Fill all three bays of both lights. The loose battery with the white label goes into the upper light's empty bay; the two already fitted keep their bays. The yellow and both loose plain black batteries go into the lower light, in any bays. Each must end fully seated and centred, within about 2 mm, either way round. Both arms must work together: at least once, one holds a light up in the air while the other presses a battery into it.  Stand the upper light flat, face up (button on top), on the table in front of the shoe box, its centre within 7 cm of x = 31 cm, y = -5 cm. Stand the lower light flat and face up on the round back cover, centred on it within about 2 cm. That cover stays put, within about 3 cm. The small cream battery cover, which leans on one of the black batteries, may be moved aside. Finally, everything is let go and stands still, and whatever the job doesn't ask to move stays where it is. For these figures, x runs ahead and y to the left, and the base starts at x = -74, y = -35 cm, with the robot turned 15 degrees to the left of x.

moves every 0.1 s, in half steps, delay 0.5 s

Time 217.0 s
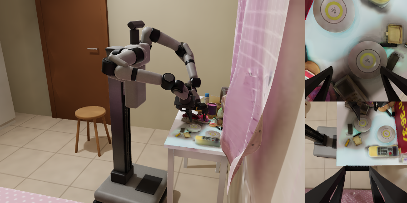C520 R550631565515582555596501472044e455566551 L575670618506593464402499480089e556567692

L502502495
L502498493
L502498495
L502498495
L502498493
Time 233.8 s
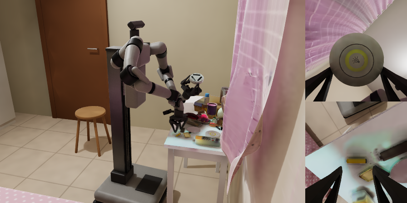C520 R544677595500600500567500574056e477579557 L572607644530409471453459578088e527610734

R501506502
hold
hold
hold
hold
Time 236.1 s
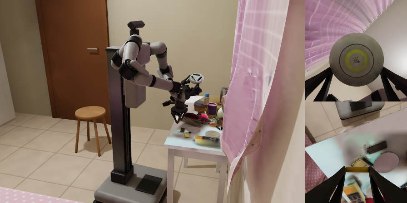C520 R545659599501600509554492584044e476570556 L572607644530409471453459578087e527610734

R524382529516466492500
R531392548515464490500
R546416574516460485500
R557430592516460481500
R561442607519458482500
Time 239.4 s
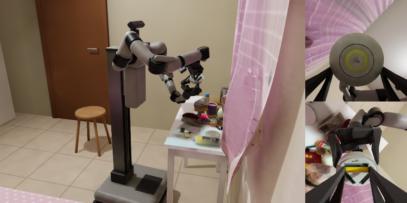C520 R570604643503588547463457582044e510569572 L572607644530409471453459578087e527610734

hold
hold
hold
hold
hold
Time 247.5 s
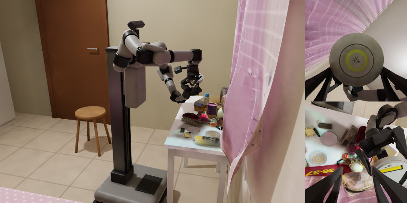C520 R565610623504593537512463592055e494554563 L572606644529409471453460578087e527610734

R489626478484564513500
R493622481483562511500
R495620491484558508500
R496610495488544507500
R497600497491532505500
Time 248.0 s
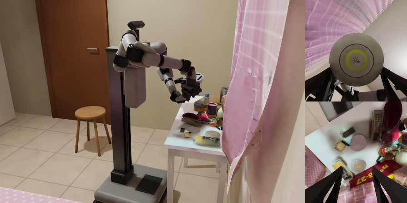C520 R561632606505598517570485569055e484553560 L572606644529409471453460578087e527610734

R499582503495516504500
R498570507
R500548506
R498534507
R500516506e498518501
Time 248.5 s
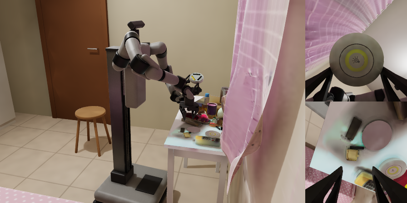C520 R559662600501600502596499527055e489566561 L572606644529409471453460578087e527610734

R500506504
hold
hold
hold
hold
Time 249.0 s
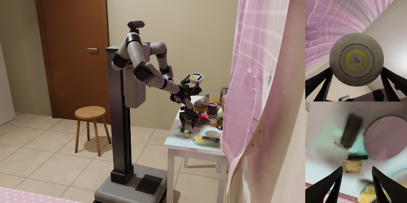C520 R559675600500600500598500522055e493575563 L572606644530409471453460578087e527610734

hold
hold
hold
R494504500500498500513
R485510501500496500513
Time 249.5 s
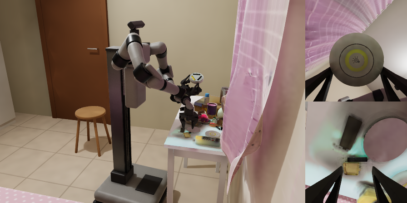C520 R559676601500600500598500522055e493577563 L572606644530409471453460578087e527610734

R484516502500498500514
R485522499500500500508
R493522498
R499520498
R500516496
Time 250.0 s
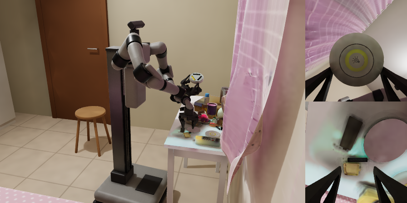C520 R559676601500600500597500523063e493577563 L572606644530409471453460578087e527610734

R503512501
R503506503499498498491
R502504499499500498491
R502502499500500500483
R502502499500500500489
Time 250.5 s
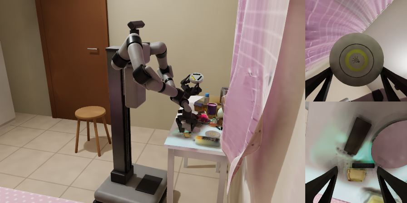C520 R556680601499600500597501523073e492579563 L572606644530409471453460578087e527610734

R500502500500500500495
hold
hold
hold
R497504499
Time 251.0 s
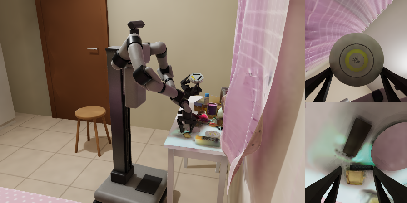C520 R557681601499600500597501524056e492580564 L572606644530409471453460578087e527610734

R497506499
R497506499
R496504500
R501496504
R506494504
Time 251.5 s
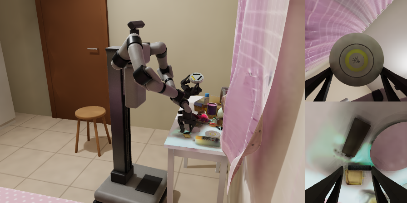C520 R557681601500600500597500524052e492580564 L572606644530409471453460578087e527610734

R505494502
R505496502
R503496501
R503496501
hold
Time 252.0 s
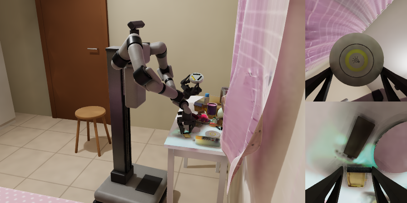C520 R556683600499600499597501524052e493581564 L572606644530409471453460578087e527610734

R503498501500500500485
R502498499500500500485
R501498502500500500492
R498498501500500500495
R499500498500500500495
R500500500500500500495
R500486500500500500505
R500474500
R501440502502502499500
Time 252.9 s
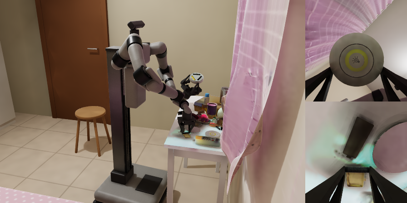C520 R556683601499600499597501524044e492580564 L572606644530409471453460578087e527610734

R498414494503506501500
R504386499509510501500
R509372501513514501500
R509366501513516501500
R505368502513516501500
R503368507513514501500
R505366507513514501500
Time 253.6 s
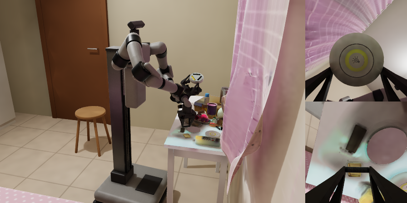C520 R557670604499600504597500524044e490574562 L572606644530409471453460578087e527610734

R505366509514516503500
R505368509516516502500
R509378522516514502500
R513388534516514502500
R526414567517514504500
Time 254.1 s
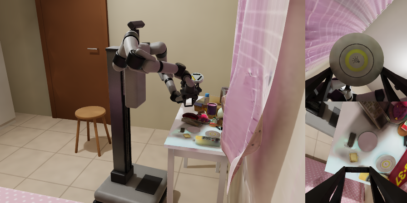C520 R559636607501598518599497511044e484558559 L572606644530409471453460578087e527610734

R537432597517512504500e572512519
R544444618519508505500e591524529
R544450620522510507500
R539466607519510505500
R536476598516508502500
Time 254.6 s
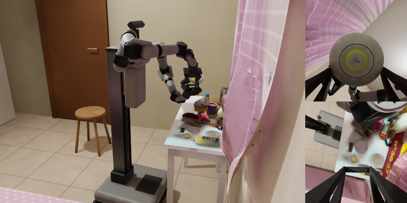C520 R563605613503595531600498496044e482548560 L572606644530409471453460578087e527610734

R523500570509504501500
R510524548
R501532525
R502528512
R504512505
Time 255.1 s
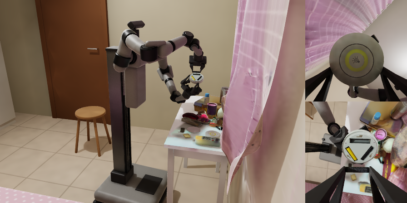C520 R574593639504589545599503486044e501552567 L572606644529409471453460579087e527610734

R504504499
R501502497
R501502497
R501502497
R501502497
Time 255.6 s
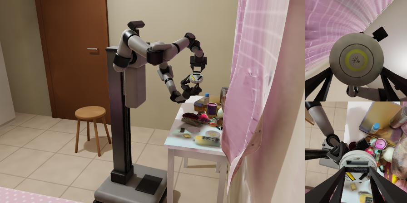C520 R576597648504588548599504486044e508556572 L572606644529409471453460579087e527610734

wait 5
R501506504503500497500
R502514510504498494500
R499512509
R498504507
R500498504
R500498504
hold
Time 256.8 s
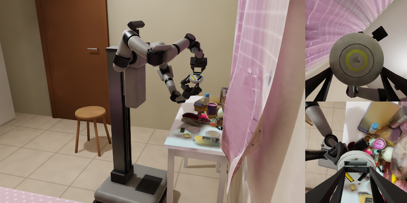C520 R577598648505588548599503485044e508558572 L572606644529409471453460579087e527610734

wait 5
R497498503
R496496506
R498500505
R498502505
R498502505501500502514
R499500503501500502506
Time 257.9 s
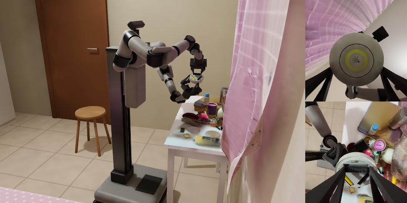C520 R577600649506587549599502485044e508560572 L572606644529409471453460579087e527610734

hold
hold
hold
hold
hold
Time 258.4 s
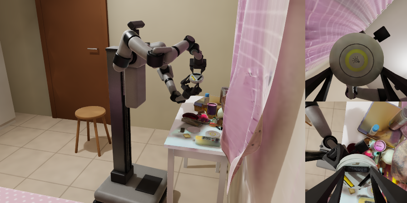C520 R577600650506587549599501486050e508560572 L572606644529409471453460579087e527610734

R499490496
R498482490
R499478486
R500474483
R498482490500500500486
R498490494500500500486
R498500501500500500475
R497506503500500500483
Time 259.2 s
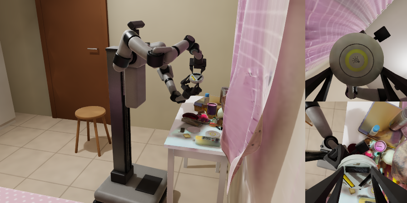C520 R576599650505587549599502486050e508560572 L572606644529409471453460579087e527610734

R498510507500500500492
R500512506
R500514506
R502510506
R502510506
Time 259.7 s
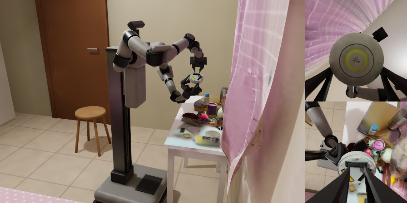C520 R577597648506587549599501486022e508558571 L572606644529409471453460579087e527610734

R502510506
R502512506
R500510506
R500508506 L499496498
R500506506 L499496498
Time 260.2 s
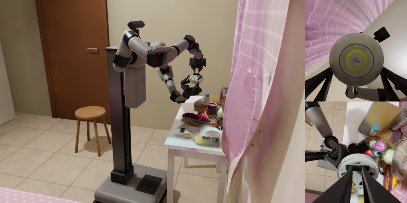C520 R576599650506587549599502486017e508560572 L571607644530409471453460579087e527610734

R500506504 L499496498
R499504503
hold
hold
hold
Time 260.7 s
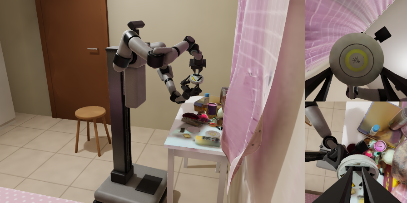C520 R576601651506587549599501485017e509560572 L572608644531409471453459578087e527610734

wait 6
R500490494500500500506
R499480487500500500506
R498468484500498500524
R496462480500498500522
R498462484500500500524 L501504502
R496470489500500500514 L501504502
R494480496501498502507 L503504501
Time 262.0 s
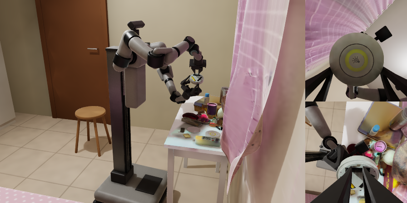C520 R577601651506587549599501485022e509560572 L572607644530409470453459578087e527610734

R495484498 L503504501
R497488499
R498488501
R498488501
R496488501
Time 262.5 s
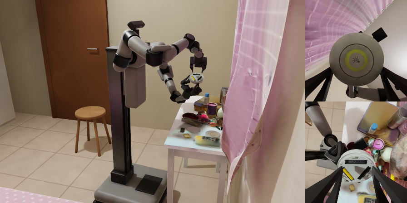C520 R577597647506587549599501485054e507558571 L572607644529409471453460578087e527610734

R498490501
R499494498
hold
hold
hold
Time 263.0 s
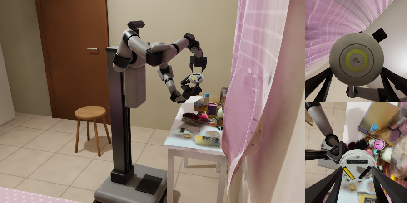C520 R576596648506587549599502486055e507557571 L572607644529409471453460578087e527610734

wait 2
R495500482
R490502463502502499500
R480508422504508499500
R470514394504510499500 Le473524502
R466524374503512501500 L500498500501500497490e465528505
R466526374503510501500 L492502497504502499490
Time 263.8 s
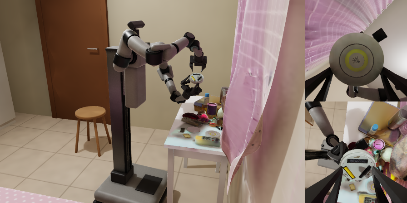C520 R576595647505587549599502486055e504557568 L572607644530409471453459578087e526611734

R465538387503508501500 L493504488523506487490
R465550398503508503500 L502506484541506473490e500480523
R465558409503506503508 L507510480560506462490e513460534
R468560412503506501508 L503522475570506458490
R469560413503506501512 L500524472575510456490
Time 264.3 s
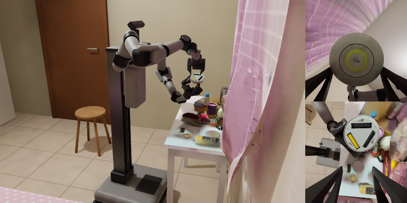C520 R570596622511585551598499481055e487556559 L572608644530409470453459578087e524612736

R470562411503506501508 L508520476574508454490
R472560406501508502511 L508520476576508451490
R471560408500508500508 L503520473574510452490
R472560410502506499511 L505520474574510452490
R471562408502506499508 L508520476574510452490
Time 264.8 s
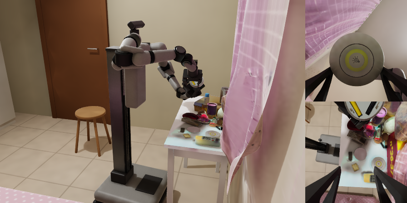C520 R562607602512584553598500479063e469555554 L571611638505426432445442560087e528603740

R471560413501506502510 L510536475574510452490e518458495
R472556421501506502507 L509552473571508451490e521482483
R479540446498504501506 L508584471569506452490
R484528465 L503600464569510452490
R493512488 L508604460567510452490
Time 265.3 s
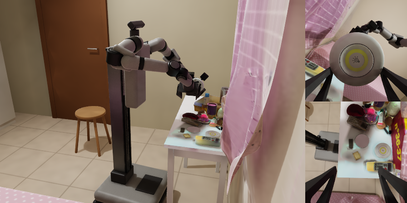C520 R555621581514582556597500475079e460555553 L571618631478487403425439525087e536583744

R498506494 L516604459567508451490
R497506499 L519602460562508450490
R497506499 L517596455559508453490
R497506499 L519582460540504465490
R499504498 L519570465520502475490
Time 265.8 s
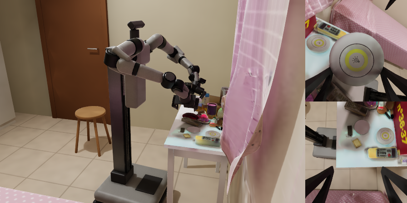C520 R551630566517582555596500472089e458557553 L568643625478563426406467500087e544580733

L521560481508498486490e489550466
L523556493502494493490e485546484
L511540496497494499490
L515522490496494495490
L517506489496494495490
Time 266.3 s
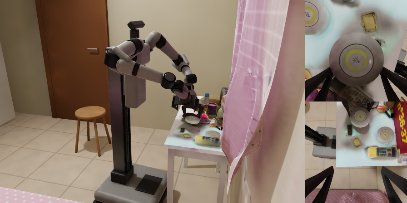C520 R550630566516582555596500472089e458557553 L568668619495593463400495501087e552590711

L515502490496494495490
L515502494497494497490
L515502494497494497490
L518500495497494497490
L518500497497494497490
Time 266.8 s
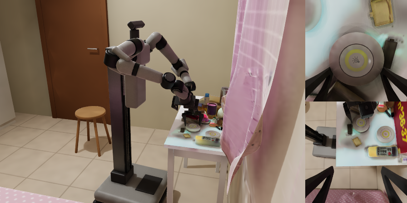C520 R550630566516582555596500472089e458557553 L569679619499594466400499501087e551596706

L516500498497494497490
L516500498499494496490
L508502499
L513500499
L505502502
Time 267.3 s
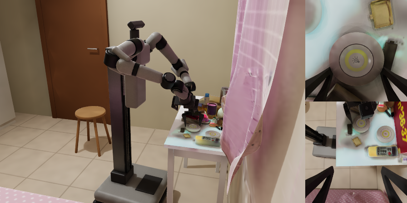C520 R550631566516582555596500472089e458557553 L569680618499594466400499501087e550596706

L505502502
L503500503
L503500503
L503500503
hold
